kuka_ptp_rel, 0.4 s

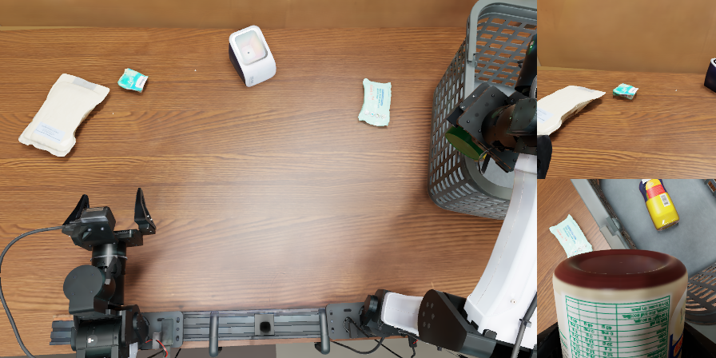R joints -19 88 114 -92 6 27, 289 -363 360, 38 -25 -89, -71 -70 -11, 66. L joints 3 1 0 -5 0 -2, 244 259 191, 99 6 -9, 6 -100 3, 98. Camera 50 -2 903, 30 -4 -95, -5 -100 3

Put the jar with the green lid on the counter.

R: PTP_REL {A1 8.54, A2 -3.85, A3 -8.90, A4 1.20, A5 1.63, A6 1.62}
R: GRIP(55.6)
